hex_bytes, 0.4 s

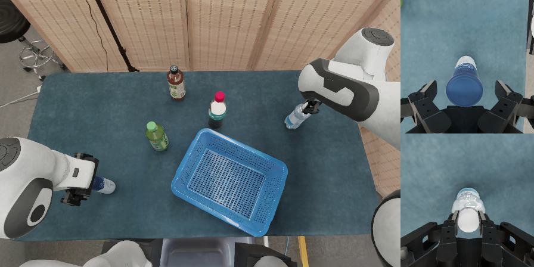R 395 692 370, 0 100 0, -39 0 -92, 28. L -344 687 99, 0 100 0, -9 0 -100, 85. Camera 850, 1 93 36, 100 -1 0

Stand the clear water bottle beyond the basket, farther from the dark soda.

8048047F78027FB80E7F77FA801801800800800787
